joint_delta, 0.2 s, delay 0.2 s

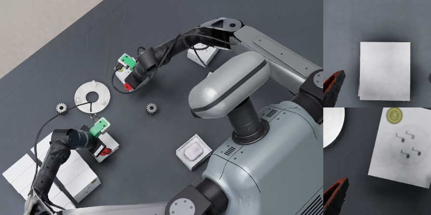R joints 25 172 -94 -38 -81 72, 537 -18 75, 36 3 -93, 15 -99 2, 91. L joints -23 129 -77 1 57 39, 431 233 65, 2 -42 -91, -100 -5 1, 91. Camera -81 399 1390, 32 -28 -90, -66 -75 0

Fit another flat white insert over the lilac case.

R524523389497518554501 L500500500500500500501
